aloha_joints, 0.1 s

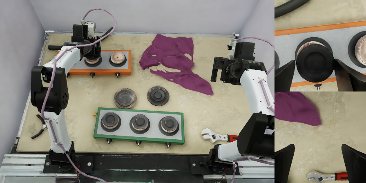R joints -8 82 68 -43 0 0, 337 -355 163, 54 -8 -84, -15 -99 0, 87. L joints -5 115 87 -16 1 -1, 526 251 113, 72 -8 -69, -10 -100 2, 69. Camera -175 32 962, 49 -1 -87, 1 -100 1
[-0.095, 2.000, 1.526, -0.283, 0.011, -0.014, 0.78, -0.140, 1.428, 1.183, -0.743, 0.001, 0.004, 0.98]

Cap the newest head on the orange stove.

[-0.092, 1.969, 1.483, -0.229, 0.015, 0.015, 0.64, -0.140, 1.428, 1.183, -0.743, 0.001, 0.004, 1.00]
